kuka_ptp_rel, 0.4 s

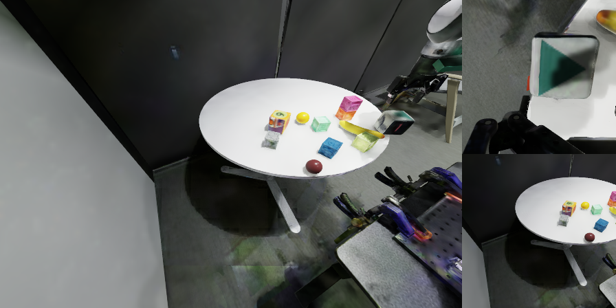R joints -36 19 -1 -126 -2 144 -3, 438 -338 120, -3 -1 -100, 53 85 -2, 88. Camera 222 510 455, 65 -25 -71, -43 -90 -8

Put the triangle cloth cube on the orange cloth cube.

PTP_REL {A1 -0.56, A2 -0.59, A3 -0.39, A4 -1.44, A5 0.36, A6 1.25, A7 -0.52}
